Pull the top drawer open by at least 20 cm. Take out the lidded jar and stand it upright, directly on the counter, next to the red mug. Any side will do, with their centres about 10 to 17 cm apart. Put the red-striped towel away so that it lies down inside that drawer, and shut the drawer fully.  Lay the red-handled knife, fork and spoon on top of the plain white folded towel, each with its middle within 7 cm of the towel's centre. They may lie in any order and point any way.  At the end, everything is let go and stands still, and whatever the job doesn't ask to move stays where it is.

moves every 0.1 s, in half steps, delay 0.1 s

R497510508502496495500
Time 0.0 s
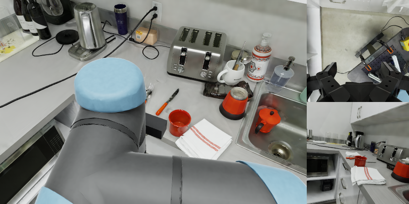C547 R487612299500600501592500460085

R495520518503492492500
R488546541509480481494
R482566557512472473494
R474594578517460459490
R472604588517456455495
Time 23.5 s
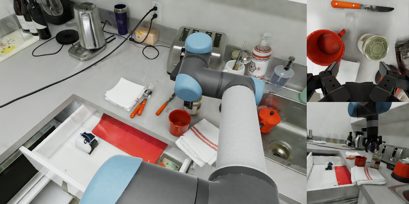C547 R539652393520594526550467580076

R475492362541508470492
R475498362543510469500
R476522366545510469492
R477540372545510469495
R481570386545510469492
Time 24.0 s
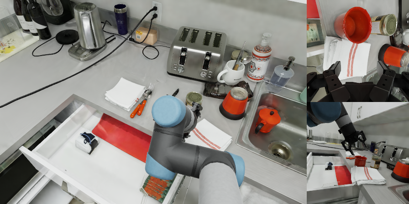C547 R534656363544572553543431558065

R481586396543510469500
R484592417539508474493
R486588431532506479500
R491564456522504486500
R493544470513504490500
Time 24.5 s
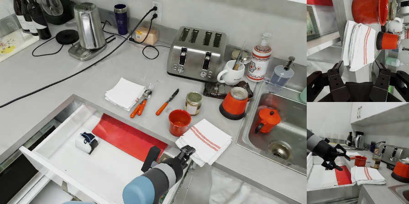C547 R532673348558548566532412535058

R496518486505502496500
R497510493
R497504497
R498504496
R498502496
hold
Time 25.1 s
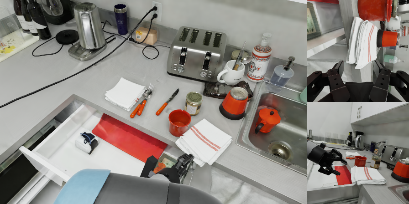C547 R532675346560545566530411533058

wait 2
R508508512
R514516522
R529532544500502500500
R539540557500504500500
R542534558
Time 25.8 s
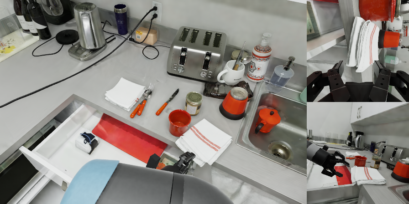C547 R536680352560545566531411533058

R539520546
R531508534
R529506531
R517504519
R510504508
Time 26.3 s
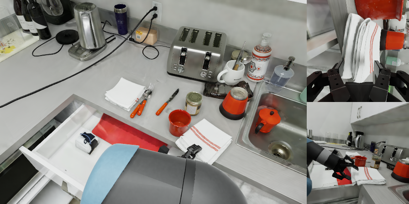C547 R542683360561545566531411533058

R503502501
hold
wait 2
R500502500500500500460
R500502500500500500460
R500502500500500500460
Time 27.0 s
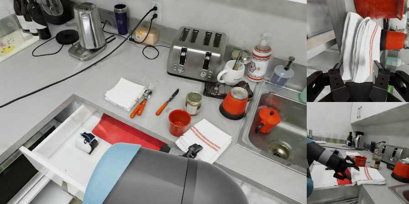C547 R543683360561545565531411533040

R500500500500500500460
R500500500500500500475
R500500500500500500485
R500500500500500500490
R500500500500500500490
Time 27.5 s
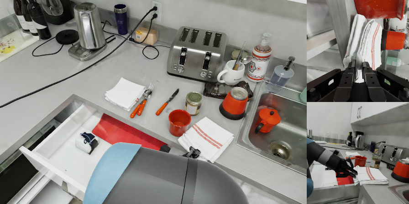C547 R543683360561545565531411533010

R500500500500500500490
R499492492
R498482481
R496462462
R496448449
R490428443497490499490
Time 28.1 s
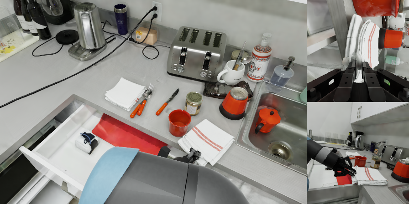C547 R542678355561545565531411533010

R487416447493480499490
R478390446488464497490
R475374445488458497490
R454366448485446496490
R440372455483442497490
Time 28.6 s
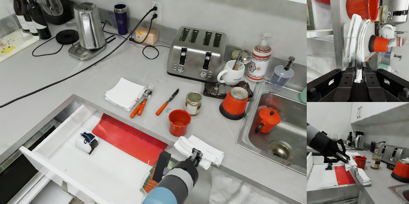C547 R537654343542551575519414548010

R403410480481436498490
R379446505481434498490
R361496533483440497490
R361516543485446496490
R360534550486450498490
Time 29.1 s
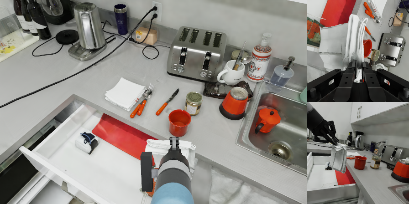C547 R511644344506562578490422562010

R362534550486450498490
R362536550486450498490
R360536550486452498490
R360538550486450498490
R362540550486450498490
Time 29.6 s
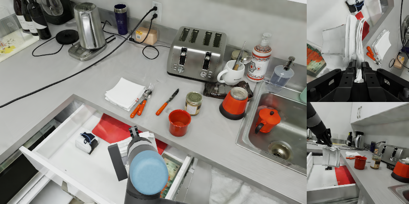C547 R479653356478571567464430562010

R372542547486454498490
R382542545486458498490
R396544543488460497490
R405544541490462498490
R411546541490464498490
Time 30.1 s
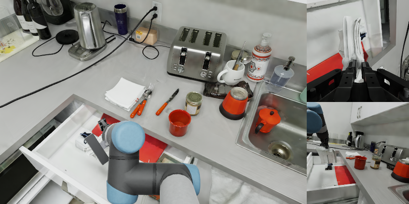C547 R452664367459578547441438552010

R411546541488464499490
R415546541488466499490
R419546539490466498490
R440536527493476499490
R456526520496482500490
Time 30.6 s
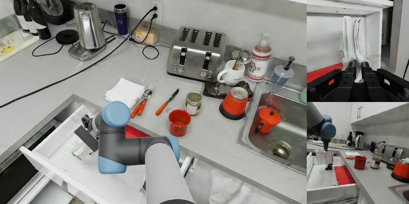C547 R436673376451582530430442541010

R479510507498492501490
R488504503
hold
hold
hold
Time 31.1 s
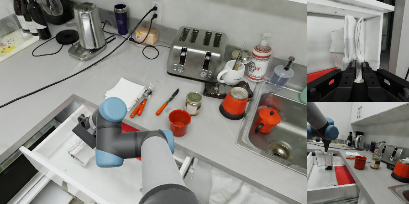C547 R434675377449582528428442539010

hold
hold
hold
hold
hold
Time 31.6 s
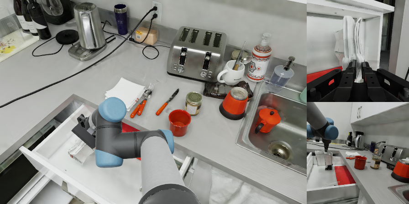C547 R433675377449582528428442539010

hold
hold
hold
hold
hold
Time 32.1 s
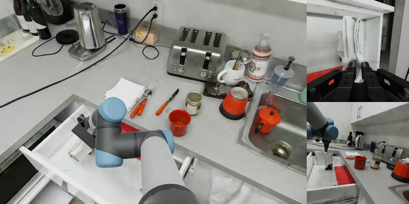C547 R433675377449582528428442539010

hold
hold
hold
hold
hold
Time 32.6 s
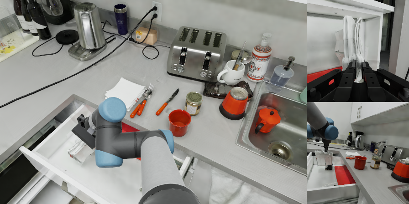C547 R433675377449582528428442539010

hold
R500514500
R500528500
R498556501
R496574502
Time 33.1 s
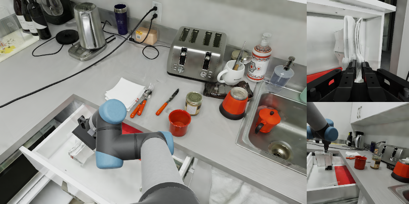C547 R433678377449582528428442539010

R513578494
R528568485
R552546474
R560534468
R570524466
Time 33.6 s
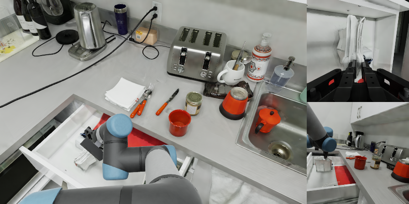C547 R440691372449582528428442539010

R568522467
R574526464
R579532462
R585548459
R585558459
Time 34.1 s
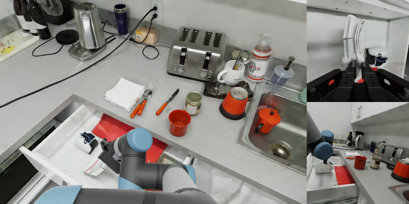C547 R456698363449582527428442539010

R577576463
R572586465
R559594471
R552594474
R534576482
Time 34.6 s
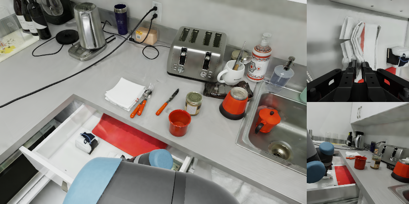C547 R471717355449582528428442539010

R525556488
R511528495
R508514499
R502504499
R502504499
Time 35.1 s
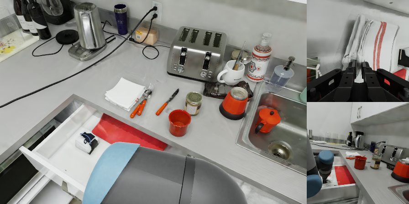C547 R474723354449582528428442539010

R502504499
R503504501
R503504501
hold
hold
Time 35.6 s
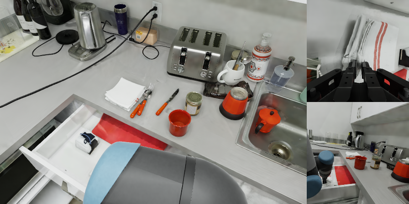C547 R474724354449582528428442539010

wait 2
R500500500500500500530
R500500500500500500530
R504486498500500500530
R507474497500500500518
R513438490500500500505
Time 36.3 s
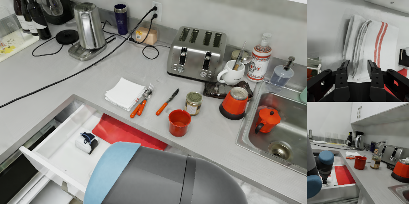C547 R475722354449582528428442539039

R517412484
R510382460511506480505
R504376441520512462505
R493374417529516447511
R491380412529516447506
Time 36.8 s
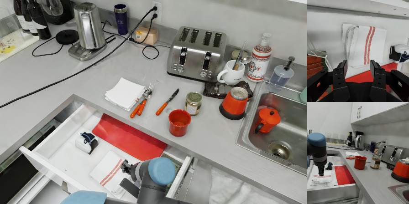C547 R477698344467586538421453539045

R474402395532516444512
R465422384533516441506
R451458373533516441511
R447478368532516444506
R445506374531516447511
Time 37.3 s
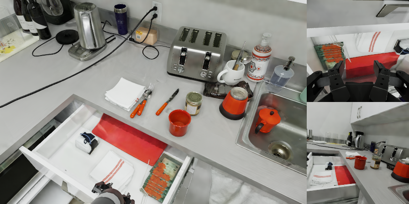C547 R469683318513579560411482542062

R449518383531516447506
R463550418521512460507
R477568449513506474500
R499598492503502492500
R508612514
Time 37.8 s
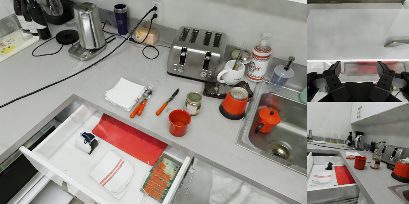C547 R462698302538562569412500548070

R515614528
R515608528
R509576520
R508552514
R502520505
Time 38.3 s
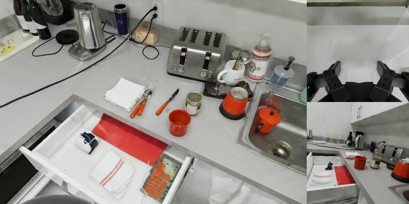C547 R464716306538562569412500548070

R502508504
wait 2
R500498504
R502498510
R507498516
R511500519
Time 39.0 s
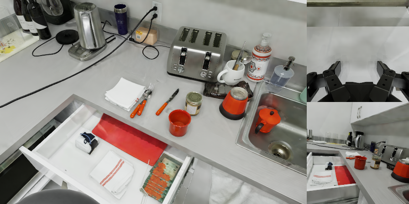C547 R465717308538562569412500548070

R512500521
R511500524
R518500536
R525500546
R536500565
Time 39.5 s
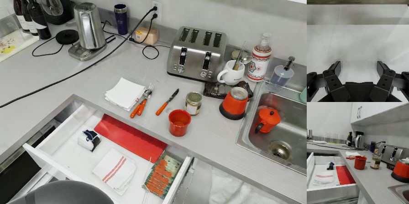C547 R470717316538562569412500548070

R541500576
R552500595
R555500602
R559500610
R559500610
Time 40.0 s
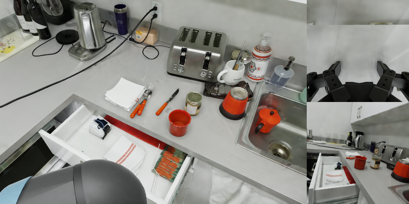C547 R480717335538562569412500548070

R561500611
R561500611
R561500611
R561500611
R561502609
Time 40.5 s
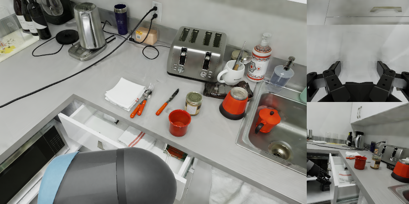C547 R494717361538562569412500548070

R558502608
R552502595
R548502586
R537502567
R529502555
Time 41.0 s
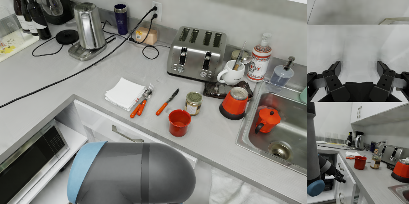C547 R506717382538562569412500548070

R518502534
R513502523
R507502510
R502502505
hold
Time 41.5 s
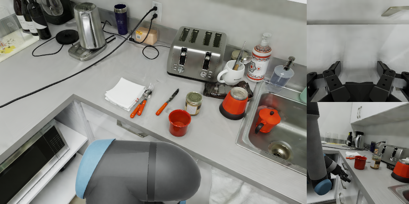C547 R509717387538562569412500548070

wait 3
R501502502
hold
R502502504
hold
R502502504
R503500503
R503500503
R503500503
R502500504
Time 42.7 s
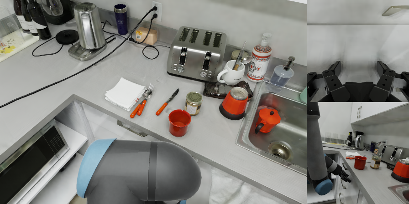C547 R509717388538562569412500548070

R502500504
R503500503
R503500503
R504500505
R502498505
R500500500
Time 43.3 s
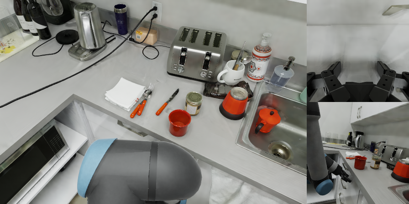C547 R510718389538562569412500548070

hold
hold
hold
hold
R493496490
R487490477
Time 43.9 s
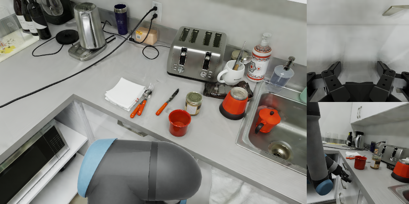C547 R509718388538562569412500548070

R470464452498500501500
R455440435496500502500
R449396446488500508494
R455366468482502513494
R460342490476502515489
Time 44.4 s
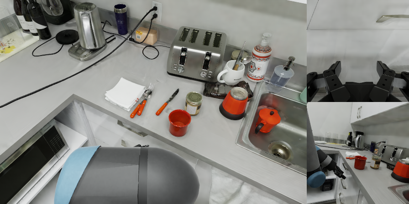C547 R501703378535569563412500548064

R460342494476502515494
R474350525473502517487
R488358551469502519492
R519396595469502519487
R539430619471502518494
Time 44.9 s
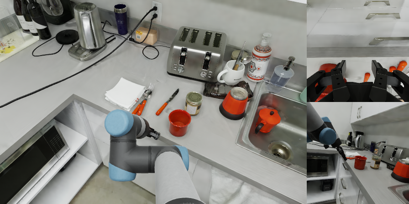C547 R497671385526586544413500550050

R554464638474502516490
R557476639474502516494
R555488626477502513491
R552492615479502512500
R536494580486500508495
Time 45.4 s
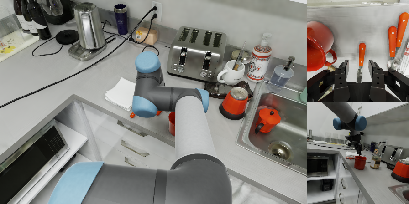C547 R509666415516595526414500551035

R524496553490500507500
R509500520
R504500509
hold
hold
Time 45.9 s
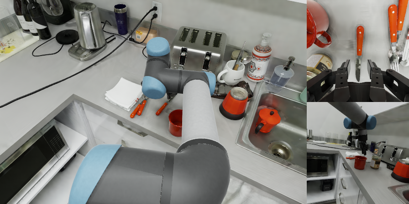C547 R512665422513597522414500551034

hold
R498516501
R497530503500502500500
R497562503500506500500
R495580504500506500500
R495576502
R496556502
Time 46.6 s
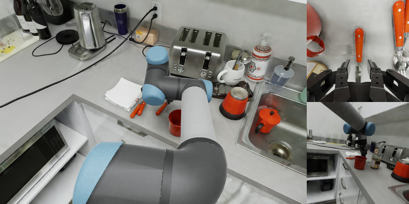C547 R512679423514597522416500554034

R497536499
R497528497
R497516497
R497508499
R497504499
